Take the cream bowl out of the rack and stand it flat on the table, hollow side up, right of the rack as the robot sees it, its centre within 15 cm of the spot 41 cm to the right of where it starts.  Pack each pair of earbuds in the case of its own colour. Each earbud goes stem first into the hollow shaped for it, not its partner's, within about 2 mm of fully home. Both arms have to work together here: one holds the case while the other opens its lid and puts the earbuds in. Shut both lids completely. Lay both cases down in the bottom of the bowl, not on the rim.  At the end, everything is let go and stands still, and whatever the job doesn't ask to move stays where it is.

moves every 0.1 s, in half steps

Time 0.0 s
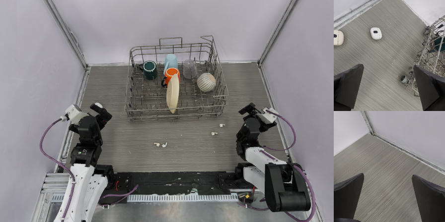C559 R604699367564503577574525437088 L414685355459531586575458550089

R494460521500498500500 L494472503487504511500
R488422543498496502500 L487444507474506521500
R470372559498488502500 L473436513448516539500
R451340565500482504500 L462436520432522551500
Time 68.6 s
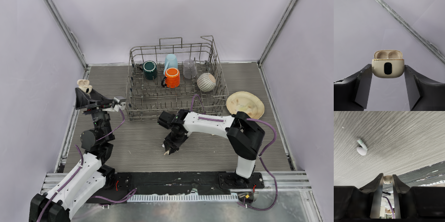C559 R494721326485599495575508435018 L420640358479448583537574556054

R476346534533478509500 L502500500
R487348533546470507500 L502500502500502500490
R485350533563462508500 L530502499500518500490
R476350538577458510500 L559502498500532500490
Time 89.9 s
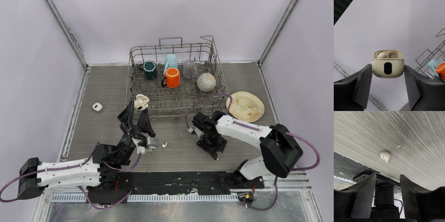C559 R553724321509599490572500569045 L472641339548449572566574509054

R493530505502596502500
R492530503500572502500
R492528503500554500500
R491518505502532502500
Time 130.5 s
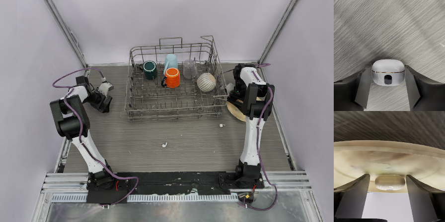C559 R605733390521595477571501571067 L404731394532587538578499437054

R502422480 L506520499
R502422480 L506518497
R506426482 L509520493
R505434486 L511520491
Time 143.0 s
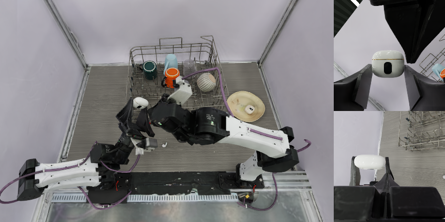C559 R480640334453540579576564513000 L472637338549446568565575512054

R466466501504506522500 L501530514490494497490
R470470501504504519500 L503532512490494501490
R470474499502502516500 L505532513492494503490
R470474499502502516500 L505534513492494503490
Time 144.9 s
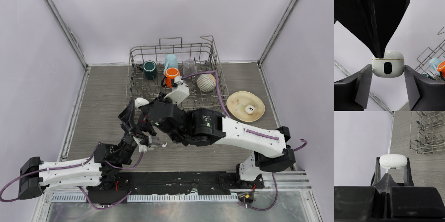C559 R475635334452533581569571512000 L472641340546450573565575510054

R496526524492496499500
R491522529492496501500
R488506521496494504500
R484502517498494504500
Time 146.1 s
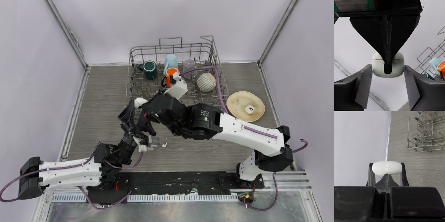C559 R475639338450537578569571511000 L472641340546450573566575510054

R493502507
R495502508 L504500498
R495502508 L504500498
R497502508 L504498498
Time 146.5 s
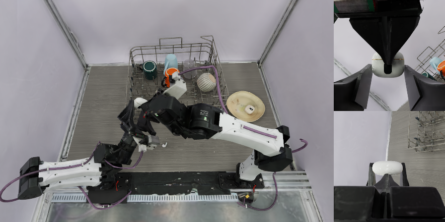C559 R474639338449537578569571511000 L472641340545450574566575510054

R497502506 L502496496
R499502506 L504496496
R499502506 L504498496
R501502506 L506498497
R502502504 L504496496
R502502504 L504496496
R502502504 L504496496
R502502504 L504496496
R502502504 L504496496
R502502504 L504496496
R502502504 L504496496
R505496507 L504496496
R509492507 L502496496
R515488512 L502496496
R519484514 L504496496
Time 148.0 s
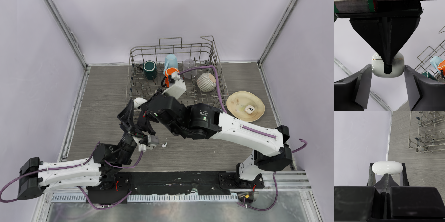C559 R474639338449537578569572511000 L471641340545450574566575511054

R520480522 L504496496
R523476528 L504496496
R527472527 L503494494
R534468525504506500500 L505494494
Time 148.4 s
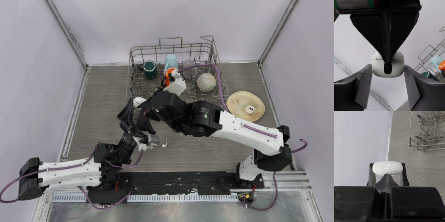C559 R474639339447538576569572512000 L471641341544450575565575511054

R539464510506508501500 L507494493504506498490
R543464490506506499500 L509494493504506500490
R537466468 L500496496
R533466449 L487500505496494496490
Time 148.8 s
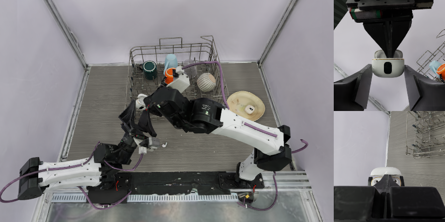C559 R477637344453536580569571509000 L474640339549448570565576510054

R533466453 L489502505496494496490
R531468455500492500500 L489504507494492497490
R528468457498492502500 L485502509494492495490
R528468457498490502500 L483502508496492496490
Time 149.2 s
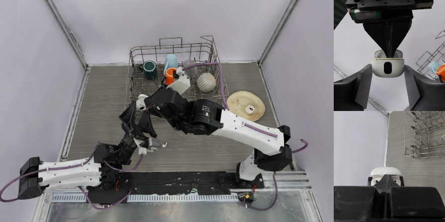C559 R477637343454536581570571508000 L474640339550448570565575510054

R528468459498490502500 L485502509496492496490
R526466456498490502500 L487502509496492498490
R524468460498490502500 L489504507496494500490
R517480472498492500500 L493504505
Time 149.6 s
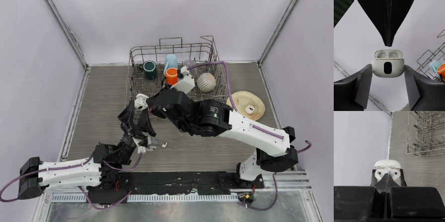C559 R480632339451534580568573511000 L473640339547448571566574510054

R510500485498496498500 L498504504
R498518496497498494500 L504506504
R490522497497498494500 L504504502
R488520499499498494500 L504504500
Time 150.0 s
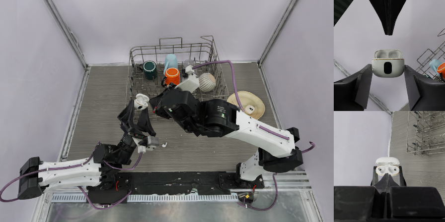C559 R483631338451535580568572510000 L472640339547449572566574510054

R486516499
R486514501
R488512501
R492508501
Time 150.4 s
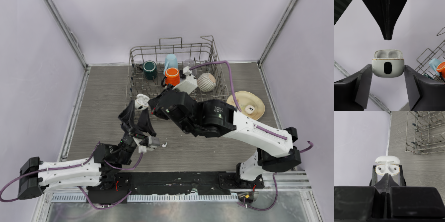C559 R481632338451536579569571510000 L473641340547449572565575510054

R496504502
hold
hold
hold
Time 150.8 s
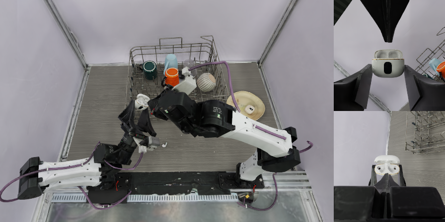C559 R481633338451537579570571510000 L473641340547450572565575510054

hold
R500496500
hold
hold
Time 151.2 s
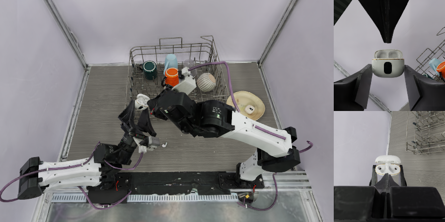C559 R481633338451536579569571511000 L473641340547450572565575510054

hold
R526504481504492482500 L489498509500494498490
R550508463508484463500 L480498518500488498490
R565536456515470435514 L458498534500478500490
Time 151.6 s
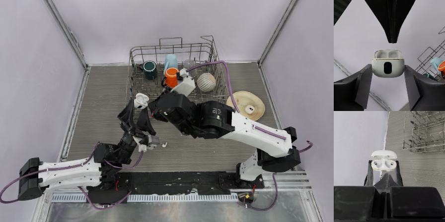C559 R482635336451539578575565515000 L471641341545450574565575512054

R578554462521460416506 L439496542502470498490
R577572476524450404509 L416496552502460498490
R572590483523442394500 L408500555500454500490
R562608488521432388510 L390500553500446500490
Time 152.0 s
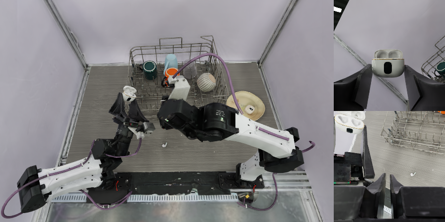C559 R490645331452551571588527539010 L459641350527449582561575526054

R555616493520428383506 L378502550500442502490
R544618500516422385510 L371502543500440502490
R537620508513420387506 L365502539500438502490
R529622511507416390510 L375502526500444502490
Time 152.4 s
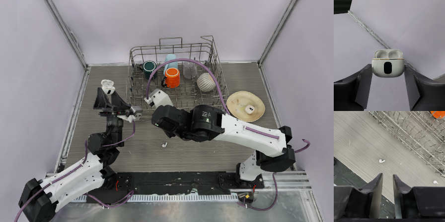C559 R494661331460569560570480569021 L438641357500449586550575544054

R527620511503412394506 L384502516500448502490
R519618512498406399510 L407498503500460500490
R515618512494402403506 L428500499500468500490
R509622511487398408511 L452498497500478500490
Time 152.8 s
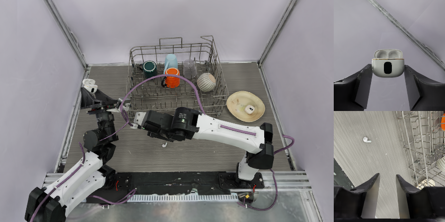C559 R495679333473585546519458589032 L424641358481449584539575554054

R503628512483396412507 L464500498500484502490
R495640510476394417507 L478500498500490500490
R491650509472394423500 L488498497502494500490
R489658505467398432500 L496500498
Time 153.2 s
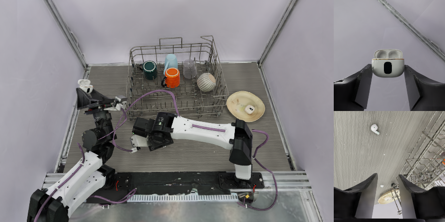C559 R492700334492596528460471587039 L421641358477449583536575556054

R488662503464404440500 L496498498
R490650501466422456500 L496498498
R492636499471438469500 L496498498
R500602498478458480500
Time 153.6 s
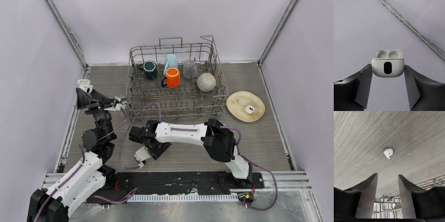C559 R489723335506599514426495567039 L421640358477448583536574556054

R504572498485474488500
R506538501490486495500
R510520501492494495500
R514510501492500495500
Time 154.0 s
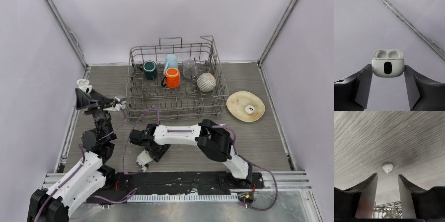C559 R488730335506599512420497560039 L420640358477448582536574557054

R516506502493502493500
R518506500493504493500
R520504500495504491500
R520504498495504491500
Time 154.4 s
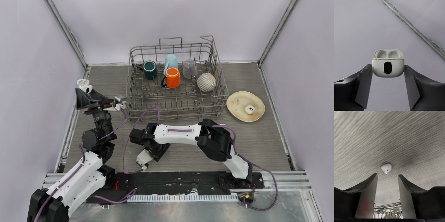C559 R488730335505599511420498560039 L420640358477448582536574557054

R518504498495502491500
R515502495497502494500
R508498497
R502496498
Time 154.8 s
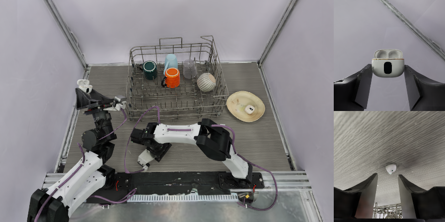C559 R490731335509599509420501560039 L420640358477448582536574557054

R500496498
R498496500
R496496500
R496496500
R496496500
R496496500
R496496502
R496498500
R496496500
R488500499500496502500
R480504496500492502500
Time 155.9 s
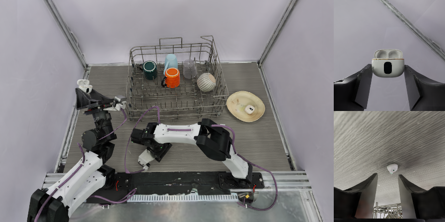C559 R490731335509599509421502561039 L420640358477448582536574557054

R478512498500490502500
R482522498500490500500
R486528497500492498500
R488526497500492500500
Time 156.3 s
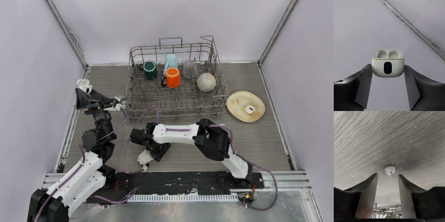C559 R490732335510599509420503560039 L420640358477448582536574557054

R486518497502492502500
R486512497502492502500
R488512497500492502500
R490512495500492500500
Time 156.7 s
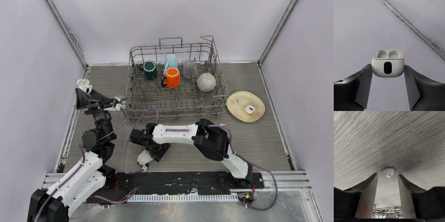C559 R489733335509599509420502560039 L420640358477448582536574557054

R490512495500492500500
R492510495
R496508498
R498504500
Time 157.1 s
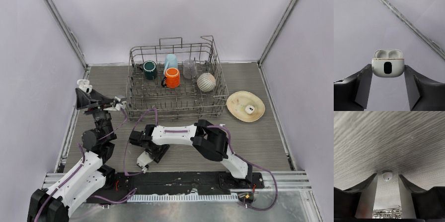C559 R488734335509599509418502557039 L420640358477448582536574557054

hold
hold
R504502500
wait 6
R504504498
R506506497
R506510497
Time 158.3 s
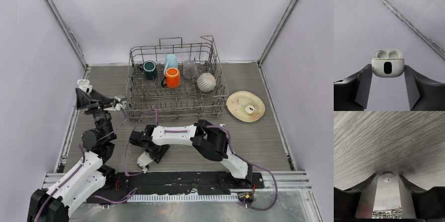C559 R488735335509599509418502557039 L420640358477448582536574557054

R502510498
R500506500
R500506500
R500506498
R500506498
R500506500
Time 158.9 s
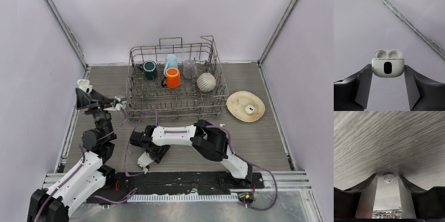C559 R488735334509599510418502557039 L420640358477448582536574557054

R500506500
R500506500
R500506500500502502486
R500506498500502502486
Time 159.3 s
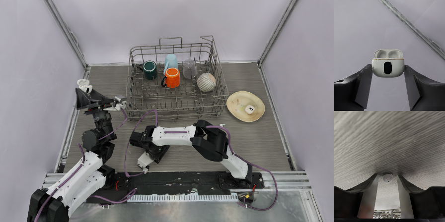C559 R488735335509599510417502556036 L420640358477448582536574557054

R502506498498502502489
R507504495
R507504495
R507504495
R505504492
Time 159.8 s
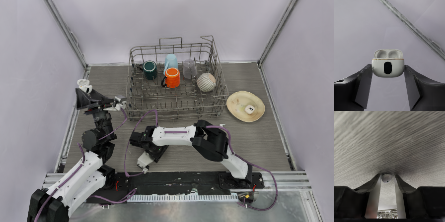C559 R487735335508599512417500556026 L420640358477448582536574557054

R505504492496502500489
R505504492496502500489
R507504495496502500492
R505504494
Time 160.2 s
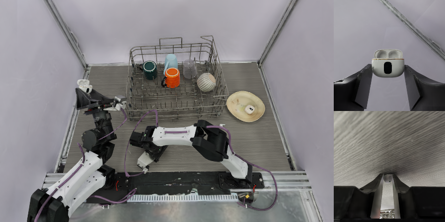C559 R488735335508599512417500556018 L420640358477448582536574557054

R505504494
R505504492
R505504492
R505504492
R505496492
R505488492
R505482492
R505478492
R505478492
R505478492
R505478492
R505478492
R503478494
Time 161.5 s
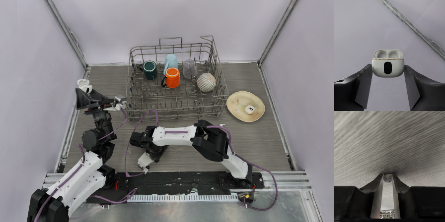C559 R488735334509599510418501557018 L420640358477448582536574557054

R498478498
R494480503
R489480509506500505500
R487484511505500507500
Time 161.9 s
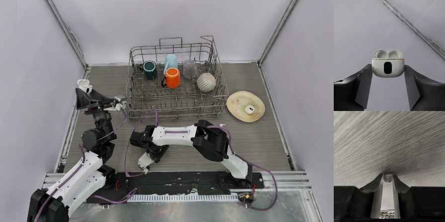C559 R489734333511599507418505557018 L420640358477448582536574557054

R489488511506500505500
R493490509506500505500
R495496508
R497498506
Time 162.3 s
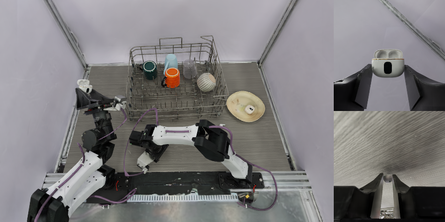C559 R488732333509599508418503557018 L420640358477448582536574557054

R498502504
R498506502
R498506502
R498506502
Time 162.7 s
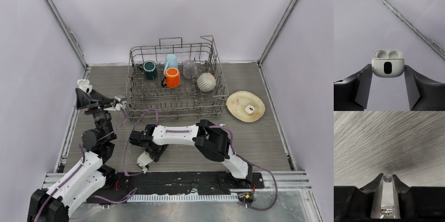C559 R488732334508599509418501557018 L420640358477448582536574557054

R500506500
R502506500
R502506498
R504506498
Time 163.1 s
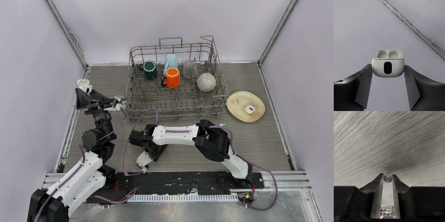C559 R487732334507599510418500557018 L420640358477448582536574557054

R504504498
R506504499
R507470511500510500500 L500498502
R508434523503518506500 L500496504
R517394546507538515500 L514480523502512496490
R525358571512554523500 L528464543505522492490
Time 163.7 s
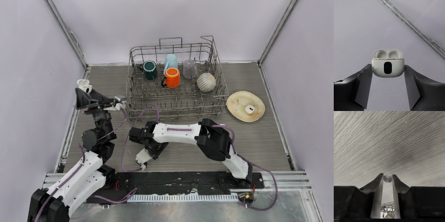C559 R488726337505599510424497564018 L420641359477449583536575556054

R543340591517572532500 L561442569507536487490
R559340596518580536500 L592422582512548481490
R577354590516588536500 L620418584514556477490
R586364587516592538500 L638422582515560475490
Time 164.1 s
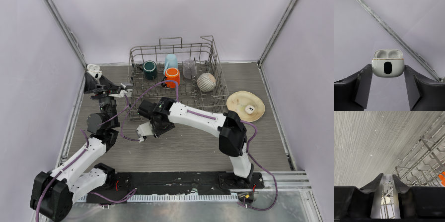C559 R496703352492598520456479587018 L432634373488450586549572549054

R592368582518596542500 L653430574515560475490
R596368580519598546500 L655432562515558473490
R603368573521600550500 L658434550517554472490
R606366567523602555500 L659438542517552470490
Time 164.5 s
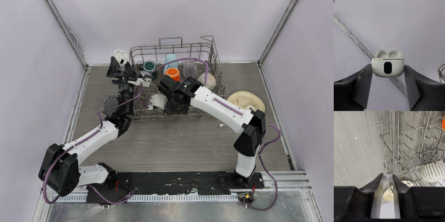C559 R510688363486594532500468595018 L452631385505451587563569535054

R613370558524602557500 L662446530515550467490
R615372552526602561500 L663450522515550467490
R618376542528602563500 L664456510513550467490
R619378538532602565500 L663460502513548467490
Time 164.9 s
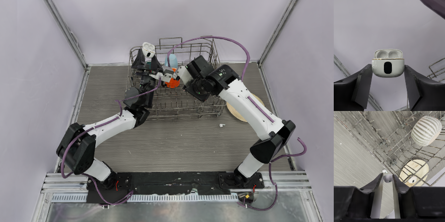C559 R533668370484584553560466573018 L481630393520449583577561518054

R618382530535600568500 L664468492511546469490
R616384524537598568500 L664474484509546469490
R615390516541596570500 L663480474509546471490
R614398509543594571500 L660484468507546469490
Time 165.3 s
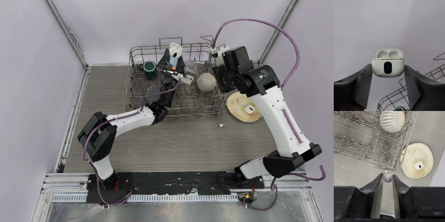C559 R550653370489571570591479535018 L504632394531447579584554504054

R612406501547592571500 L659490458507544469490
R611408495549590571500 L658494450505544470490
R603420492553584570500 L655500439505544470490
R598426490555578568500 L651502433503542470490
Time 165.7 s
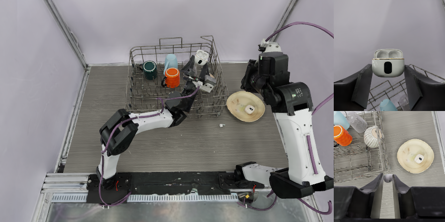C559 R571640365508551586598512484018 L532639389542445572587546484054

R579456498552566560500 L644504424503542470490
R563474508549554551500 L641508418503542470490
R538494524539536536500 L636514409501542472490
R523500534530522523500 L630516405501540472490
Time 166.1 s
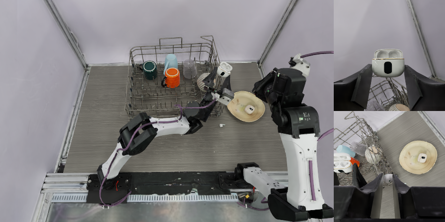C559 R581641360521540589585538463018 L554647379550442564586539468054

R510488537523512512500 L623518400499540474490
R506478537518508506500 L617516399499538474490
R505472531516506504500 L604510404498536476490
R505474527514504501500 L593504411498534476490
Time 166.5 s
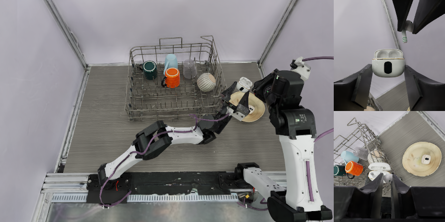C559 R581641362523537590582542462018 L573655367556440557582532453054

R504476524512504501500 L569492431498528480490
R504480524510504499500 L552482447500522482490
R504484522508502499500 L528472465499514486490
R502488516 L515470475501510488490
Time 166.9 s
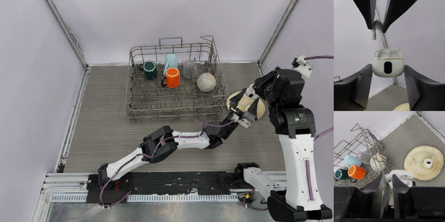C559 R582639363524533591582544463018 L580657361557438553580528447054

R501492508 L510476479501508492490
R500496504 L510478479501508494490
L510478479501508494490
L510478479501508494490
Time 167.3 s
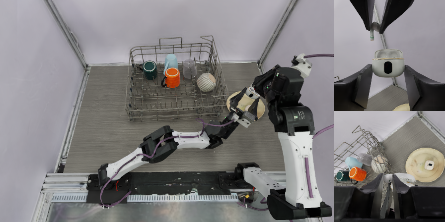C559 R582639365524532592581545463018 L580656361557437553580527446054

L508478479501506494490
L508486483500506496490
L505496490
hold
